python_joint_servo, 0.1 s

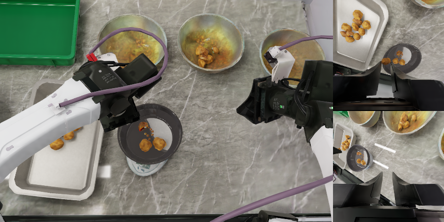R joints -8 71 55 -40 -33 -14, 293 -260 161, 54 48 -69, 38 -87 -31, 29. L joints -49 106 93 -69 -17 -68, 262 42 135, 30 10 -95, 36 -93 2, 27. Camera 3 -10 848, 37 -8 -93, -2 -100 8
right.servo_j([-0.146, 1.239, 0.966, -0.706, -0.582, -0.239])
right.gripper.move(0.029)
left.servo_j([-0.848, 1.851, 1.631, -1.208, -0.297, -1.188])
left.gripper.move(0.027)

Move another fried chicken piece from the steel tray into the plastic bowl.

right.gripper.move(0.030)
left.servo_j([-0.894, 1.946, 1.765, -1.141, -0.174, -0.730])
left.gripper.move(0.025)
